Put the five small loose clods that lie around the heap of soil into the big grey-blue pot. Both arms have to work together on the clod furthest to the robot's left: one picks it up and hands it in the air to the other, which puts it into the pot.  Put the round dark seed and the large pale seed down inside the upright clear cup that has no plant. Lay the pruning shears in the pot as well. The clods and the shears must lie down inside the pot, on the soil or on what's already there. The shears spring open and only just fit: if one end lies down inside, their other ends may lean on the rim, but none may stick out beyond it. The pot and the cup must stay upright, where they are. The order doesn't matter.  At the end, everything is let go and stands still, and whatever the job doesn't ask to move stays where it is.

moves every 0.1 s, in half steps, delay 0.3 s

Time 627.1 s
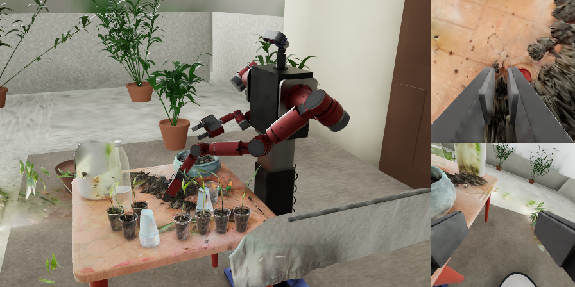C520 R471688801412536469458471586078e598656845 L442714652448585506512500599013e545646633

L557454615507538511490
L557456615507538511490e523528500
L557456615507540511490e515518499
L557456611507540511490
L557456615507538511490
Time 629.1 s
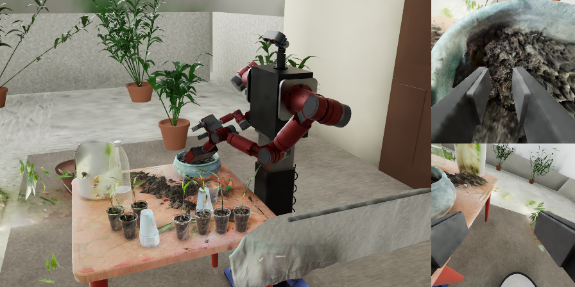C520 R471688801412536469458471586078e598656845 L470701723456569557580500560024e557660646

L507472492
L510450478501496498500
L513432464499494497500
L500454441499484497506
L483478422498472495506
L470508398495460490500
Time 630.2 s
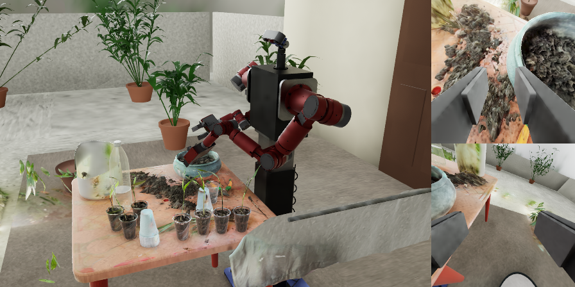C520 R471688801412536469458471586078e598656845 L465692694446576537553497585030e559662640

L456528379494450487500
L457526379494450487500e461458473
L462528398495458490500e459454473
L463530411494466492500
L477530450498480495500
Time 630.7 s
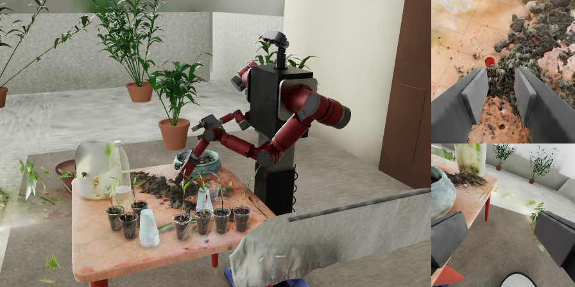C520 R471688801412536469458471586078e598656845 L454701661447585506506497600030e554658637

L486526480499492497500
L494516494
hold
hold
hold
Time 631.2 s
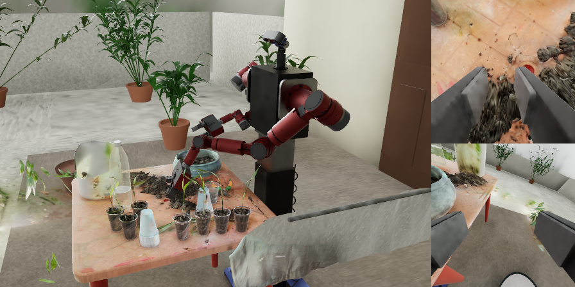C520 R471688801412536469458471586078e598656845 L447709646452587492484500599030e547648634

L494516498
L488532498
L489534496
L489532496
L492524497
L494516498
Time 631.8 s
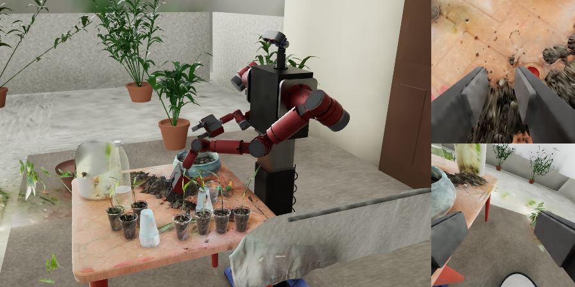C520 R471688801412536469458471586078e598656845 L445713646452587493484500599030e545646635

L496508501
L498500499
Le503508492
Le503510492
hold
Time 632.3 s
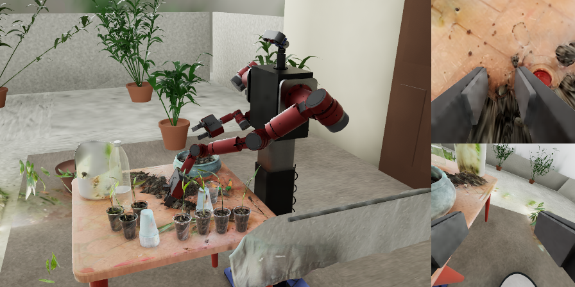C520 R471688801412536469458471586078e598656845 L444718645452587492484500599030e542639636

hold
hold
hold
hold
hold
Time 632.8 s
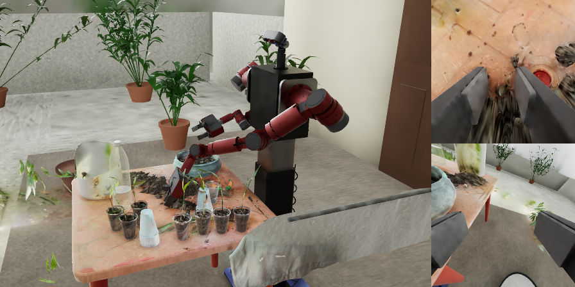C520 R471688801412536469458471586078e598656845 L444718645452587492484500599030e542639636

L502502501
L504502501
L504504501
L504504501
L502502501499500502495
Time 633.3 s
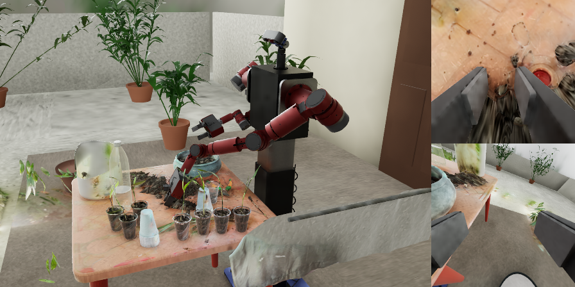C520 R471688801412536469458471586078e598656845 L444718646452587492484500599030e542640636

L502500501499500502495
L503502499500500500495
L500502500500500500495
L500500500500500500495
L500498500500500500495
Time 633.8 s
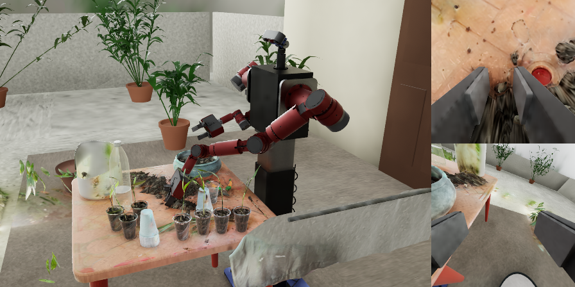C520 R471688801412536469458471586078e598656845 L445719646451587492484500599026e543643635

L500500500500500500495
L500500500500500500495
L500500500500500500495
L500500500500500500495
L500500500500500500495
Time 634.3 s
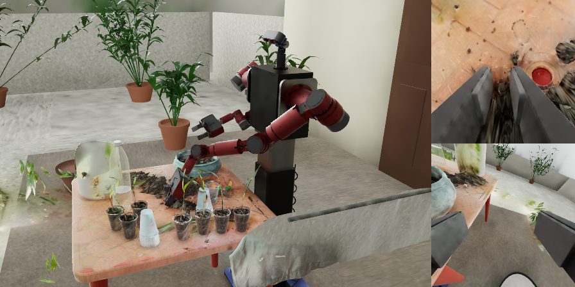C520 R471688801412536469458471586078e598656845 L444719646451587492484500599019e543643635

L500500500500500500495
L500500500500500500495
L500500500500500500495
L500500500500500500495
L500500500500500500495
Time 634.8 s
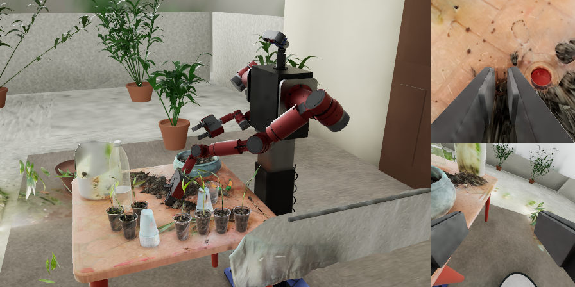C520 R471688801412536469458471586078e598656845 L444719646451587492484500599013e543643635

L500500500500500500495
L500500500500500500507
hold
hold
hold
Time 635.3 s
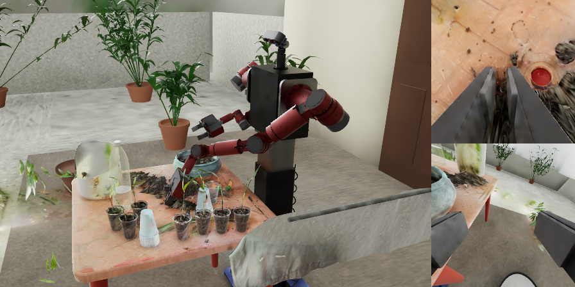C520 R471688801412536469458471586078e598656845 L444719646451587492484500599012e543643635

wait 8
L500484500
L501466503
L514442528501512503500
L528424552502522507500
L548438587507534511500
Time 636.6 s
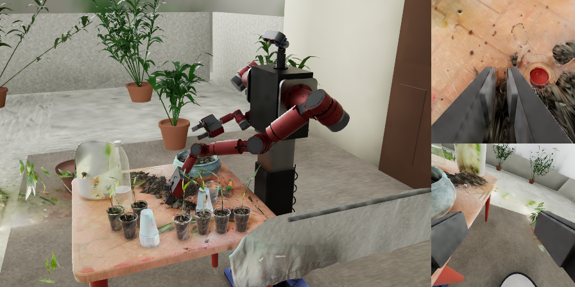C520 R471688801412536469458471586078e598656845 L445716646452587492484500599012e544645634

L562456613507544511500
L570466622506548513500e546554495
L572468622506550513500e541544497
L573470619506548513500
L572470622506548513500
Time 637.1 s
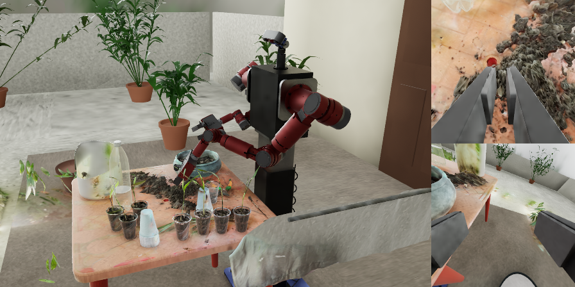C520 R471688801412536469458471586078e598656845 L455700667445583510514497599011e554658633

L572470622506550513500
L570468622506548513500e526518541
L564480620504546512500e528514554
L560490625507544509500
L534524597504532506500
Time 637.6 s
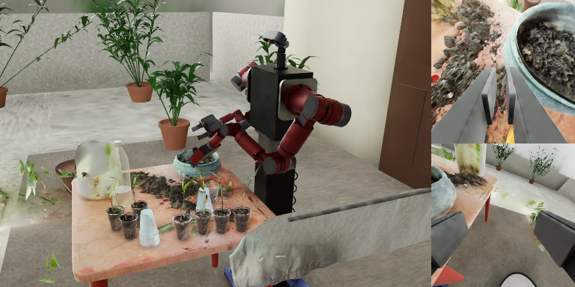C520 R471688801412536469458471586078e598656845 L474692699447575540558497581010e562666635

L511556572502520505500
L500554542501508503500e522506541
L495540520e523504542
L497518514503500499514
L501504504500500500513
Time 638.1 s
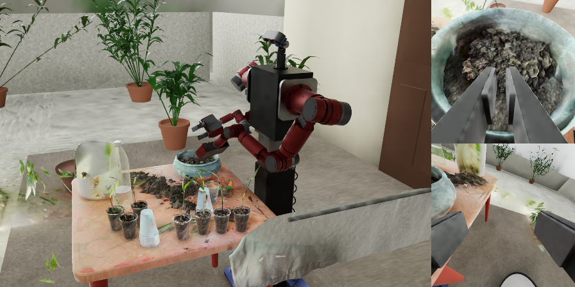C520 R471688801412536469458471586078e598656845 L483697724456569557579500561010e565668643

hold
hold
hold
hold
L502484494
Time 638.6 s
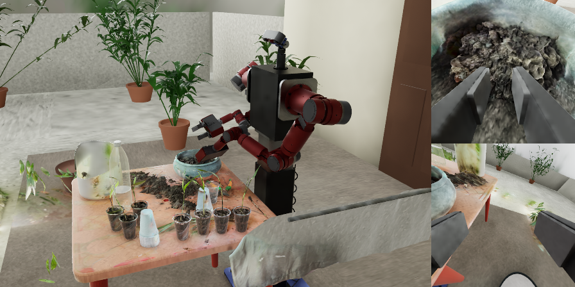C520 R471688801412536469458471586078e598656845 L483701726456569557580500561024e568668648

L507468487
L505450461499494497507
L500438439496490494507
L475462407491478488500e486492493
L454492382488468485500e481486489
L444512376489466483500
L439526373487464483500
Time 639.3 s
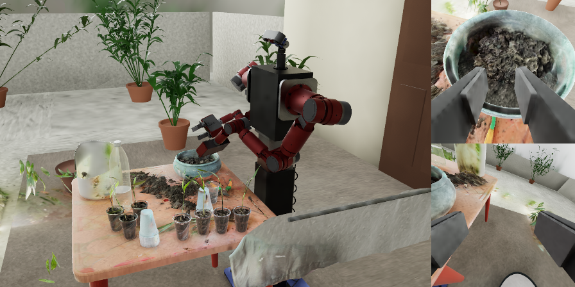C520 R471688801412536469458471586078e598656845 L483691715456573552575499566031e566668646

L439532371485462482500
L439532371486464480500e449460457
L444542394487470483500e452458456
L447550409487476489500
L468548451494486494500
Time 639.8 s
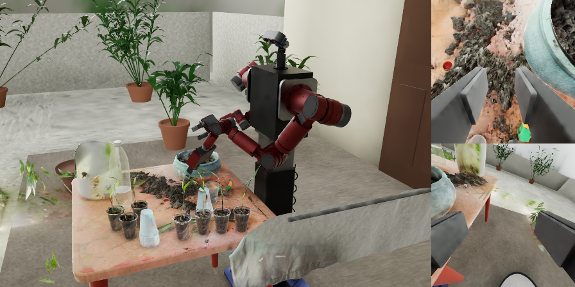C520 R471688801412536469458471586078e598656845 L469696682456586528549497587031e559662641

L483538483499494497500
L493520495
L501504498
hold
hold
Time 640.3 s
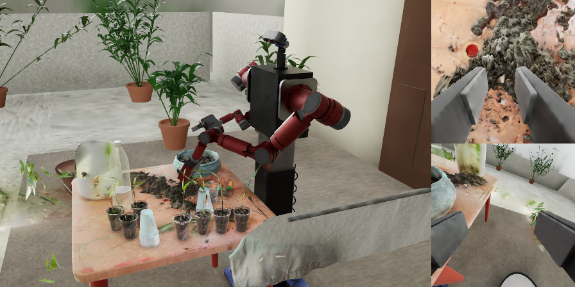C520 R471688801412536469458471586078e598656845 L460708667460590516535499594031e552655635

hold
hold
L498504499499506497493
L498508499497512497493
L496510499497512497500
L496516499498512495500
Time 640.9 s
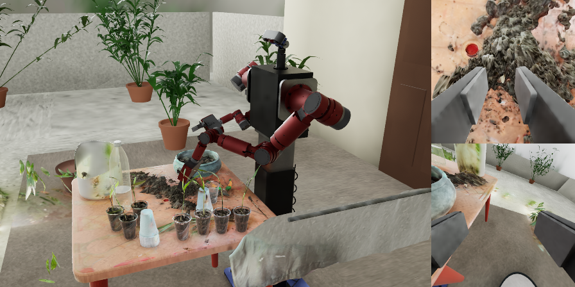C520 R471688801412536469458471586078e598656845 L460708667460590516536499593029e551655635

L496518499497508497500
L496518501499504497500
L497516501e491490488
L496510501e494494487
L497506497
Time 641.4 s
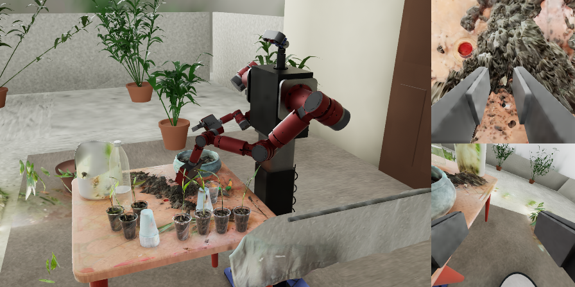C520 R471688801412536469458471586078e598656845 L459712667465592518544500590025e548651634

hold
hold
hold
L500502500
hold
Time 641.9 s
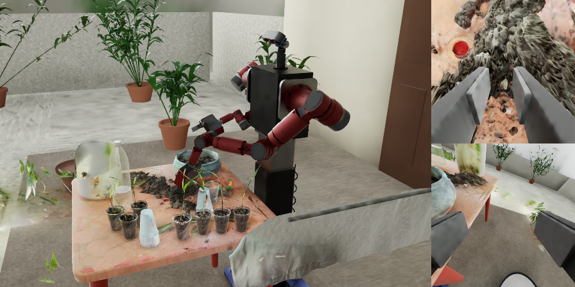C520 R471688801412536469458471586078e598656845 L458714667466592518545499589025e547650633

hold
hold
L500498500
L502496501
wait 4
L498500499504496508493
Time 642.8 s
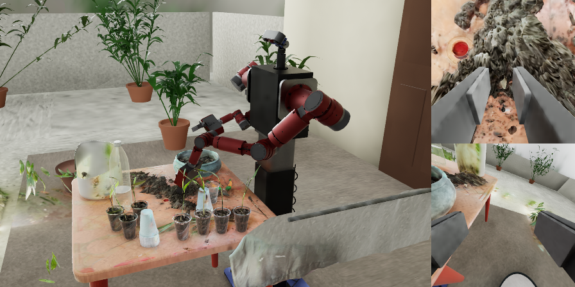C520 R471688801412536469458471586078e598656845 L459714668466592518545499589025e548651633

L498498499505492515493
L503500499510484525500
L503498499515478537500
L509506499512484527500
L511510500507490515500
L503502499504496508500
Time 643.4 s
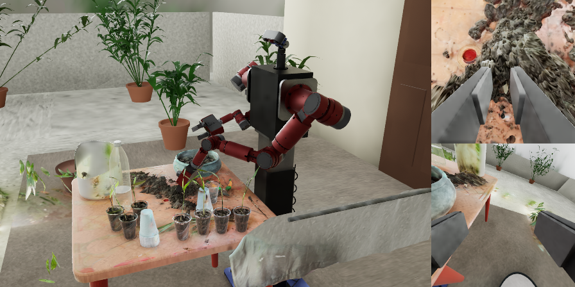C520 R471688801412536469458471586078e598656845 L457712667449584519536501593020e555659631

L504504501
hold
hold
hold
L500502500
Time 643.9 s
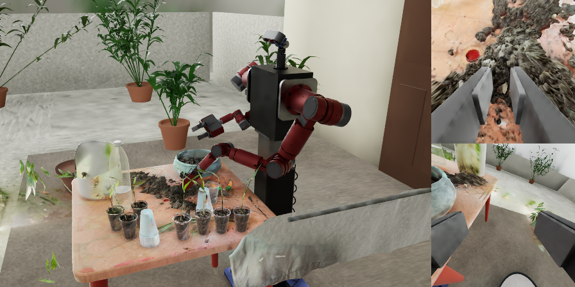C520 R471688801412536469458471586078e598656845 L458713667439577520531500595020e564668631

L500504500
L500506500
L500506500
L500504500
L500504500
L500504500
L500506500
L500506500
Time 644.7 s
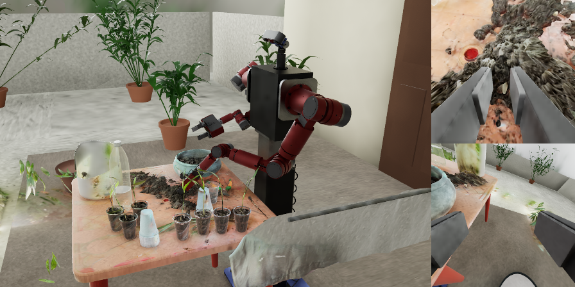C520 R471688801412536469458471586078e598656845 L458714667439577520531500595020e564668631

L500500500
L500500500
hold
hold
hold
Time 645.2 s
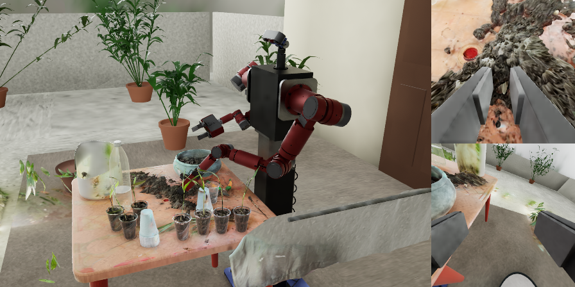C520 R471688801412536469458471586078e598656845 L458714667439577520531500595019e565669631

hold
L499500502
L501502503
L501502503
L501502503
L499504502
L500504500500500500493
L500500500
L500500500500500500504
L499492502500500500505
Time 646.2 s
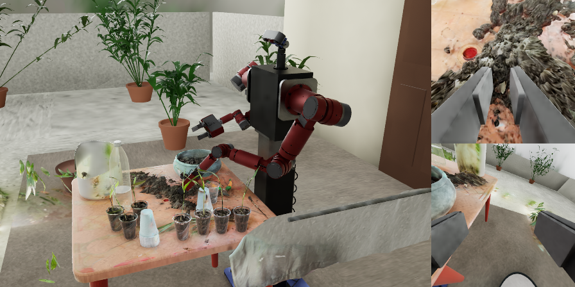C520 R471688801412536469458471586078e598656845 L458714668439577520530500595017e565669631

L502488501
L502496501
hold
hold
hold
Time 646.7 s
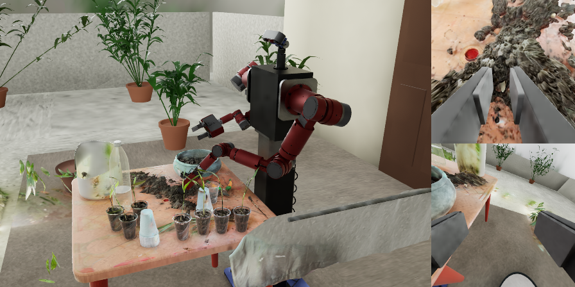C520 R471688801412536469458471586078e598656845 L459713668439577520530500595019e565669631

L497502501
L496502501
L496502501
hold
L497502501
hold
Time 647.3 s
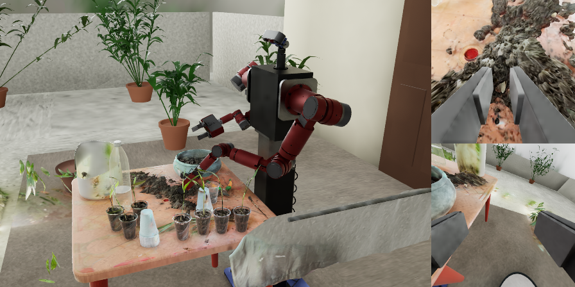C520 R471688801412536469458471586078e598656845 L458713668439577519530500595019e565669631

L500502500
hold
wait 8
L500502500500500500493
L500502500500500500493
L500500500500500500491
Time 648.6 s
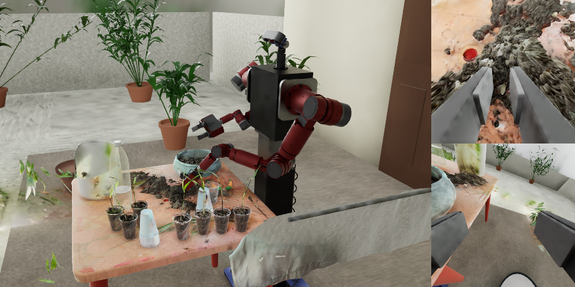C520 R471688801412536469458471586078e598656845 L458714668439577520530500595019e564668631

L500500500500500500492
L500500500500500500495
hold
hold
hold
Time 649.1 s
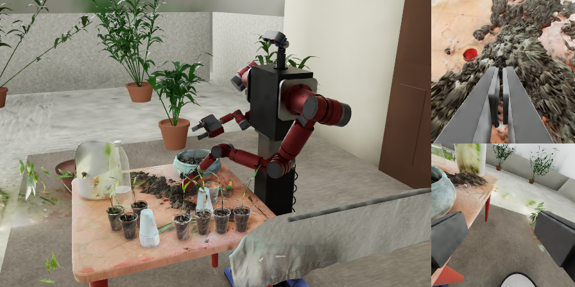C520 R471688801412536469458471586078e598656845 L458714668439577519530500595002e564668631

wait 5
L500498500
L500494500
L500496500500500500520
L500498500500500500520
L500498500500500500509
hold
hold
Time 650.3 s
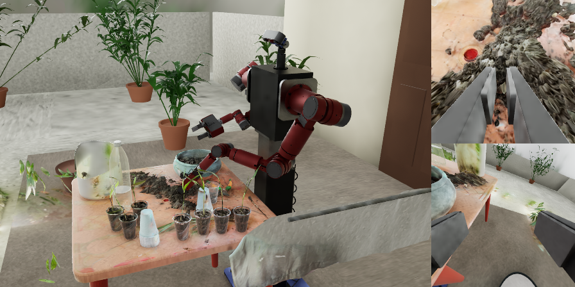C520 R471688801412536469458471586078e598656845 L458713668439577519530500595016e564668631

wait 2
L500502500
hold
L500504500
L500504500
L500504500
L500504500
L500504500
L500504500
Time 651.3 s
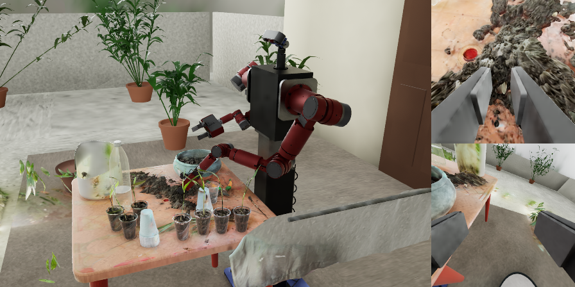C520 R471688801412536469458471586078e598656845 L458714668439577520530500595021e564668631

L500504500
L500504500
hold
hold
L497510501
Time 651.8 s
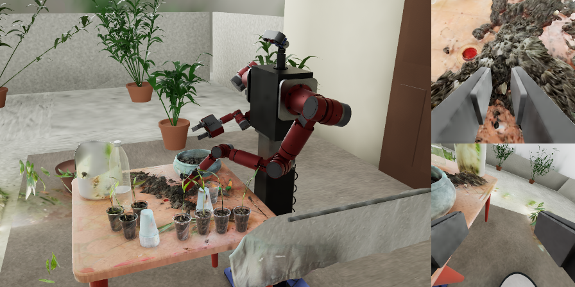C520 R471688801412536469458471586078e598656845 L458714668439577519530500595021e565668631

L497512501
L500504500
L500500500
L500500500
L496508501
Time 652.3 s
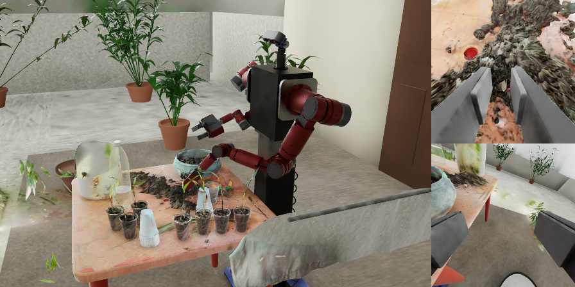C520 R471688801412536469458471586078e598656845 L459714668439577519530500595021e565669631

hold
hold
hold
L500500500500500500495
L500500500500500500495
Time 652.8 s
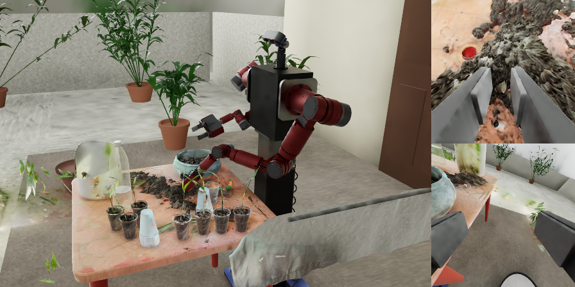C520 R471688801412536469458471586078e598656845 L459714668439577519530500595021e565669631

L500500500500500500495
L500500500500500500495
L500500500500500500495
L500500500500500500495
L500500500500500500495
L500500500500500500495
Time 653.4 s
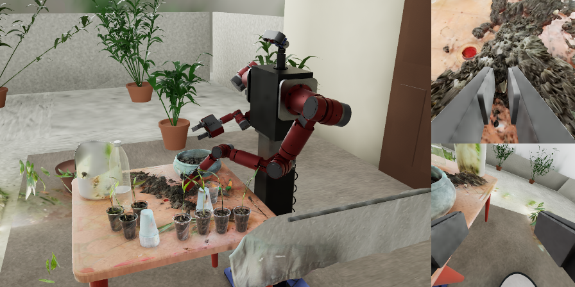C520 R471688801412536469458471586078e598656845 L459714668439577519530500595014e565669631

L500500500500500500495
L500500500500500500495
L500500500500500500495
L500500500500500500507
hold
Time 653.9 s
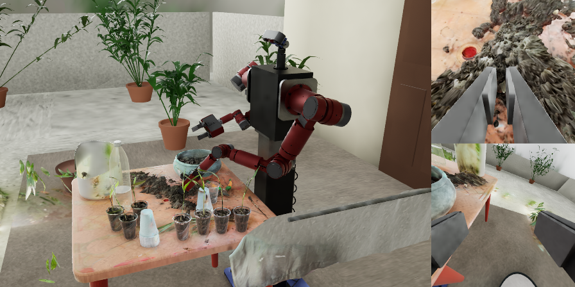C520 R471688801412536469458471586078e598656845 L459714668439577519530500595010e565669631

hold
hold
L501490498499502497500
L503480497
L517484487491512482500
L532496475487524466500
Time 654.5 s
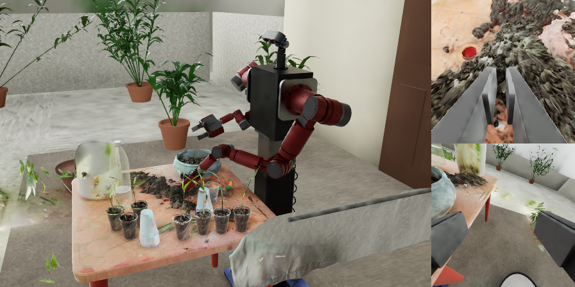C520 R471688801412536469458471586078e598656845 L459714668440577519530500595010e564668631

L527498471487522470500
L525506471487518476500
L522512480493512485500
L516514484496506492500
L510510491498502495500
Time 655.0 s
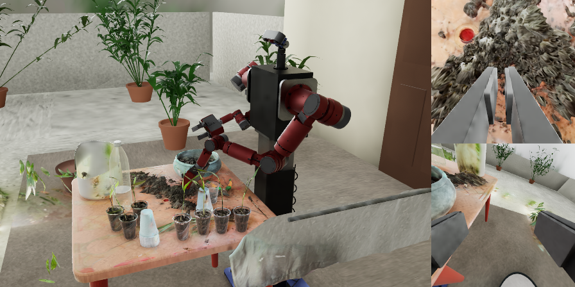C520 R471688801412536469458471586078e598656845 L466713663461590519544500590008e557661627

L501502496
L499500502
hold
hold
hold
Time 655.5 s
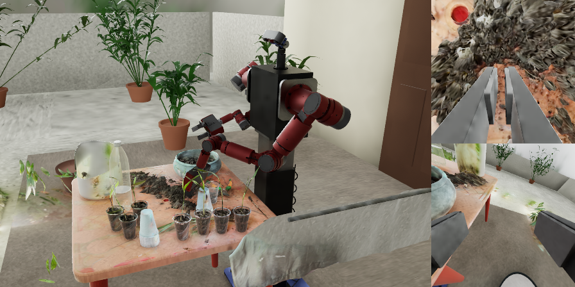C520 R471688801412536469458471586078e598656845 L468715660468593518548500588008e555659625

hold
L500490500500500500490
L500482500
L510476497494500487534
L518474496487500476534
L509474499489502483522
L504484499491502488500
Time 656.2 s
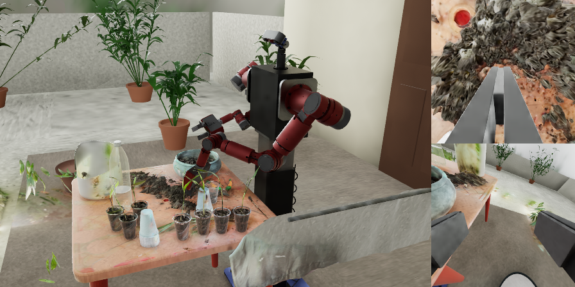C520 R471688801412536469458471586078e598656845 L469713660470594517548499588006e554658626

L503494499496500492500
L499496502
hold
hold
hold
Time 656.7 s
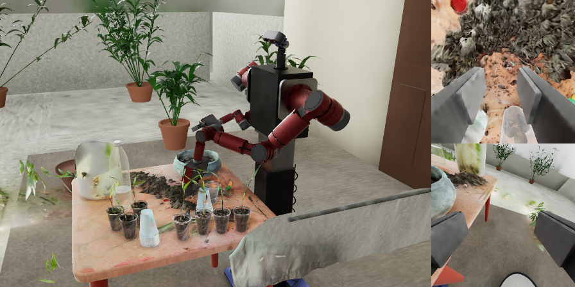C520 R471688801412536469458471586078e598656845 L472710659482598510548500588035e547650629

L499502502498508499488
L501504504498518499488
L501510509495536496495
L500516511494550494500
L499516510494552494500
L500520511494552494500
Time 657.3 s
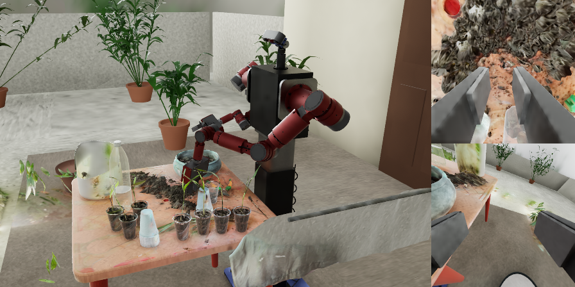C520 R471688801412536469458471586078e598656845 L472711660485598511558500582025e546648630

L499520508495532496500
L499518504498512499500
L499510502
hold
hold
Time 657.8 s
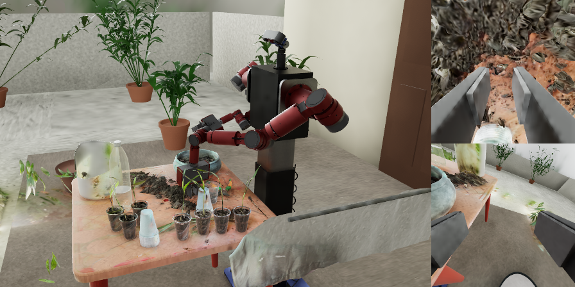C520 R471688801412536469458471586078e598656845 L472716663494599511585500553025e540637634

hold
hold
L500502500
L501504498
L501504498
L499504497
